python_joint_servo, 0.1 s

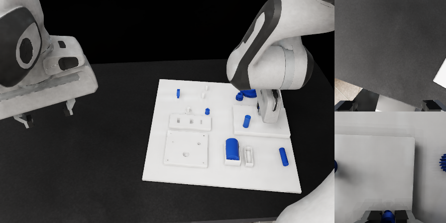R joints -8 32 0 -127 -1 158 -44, 533 -320 34, -2 0 -100, 99 -13 -2, 11. L joints -5 -30 -5 -162 -4 132 19, 334 190 256, 0 -1 -100, 33 -94 1, 58. Camera -121 3 710, 70 -6 -71, -8 -100 0
right.servo_j([-0.134, 0.557, 0.002, -2.213, -0.023, 2.754, -0.769])
right.gripper.move(0.011)
left.servo_j([-0.087, -0.532, -0.095, -2.836, -0.075, 2.305, 0.324])
left.gripper.move(0.058)

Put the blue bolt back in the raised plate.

right.servo_j([-0.126, 0.548, -0.007, -2.222, -0.031, 2.764, -0.761])
right.gripper.move(0.026)
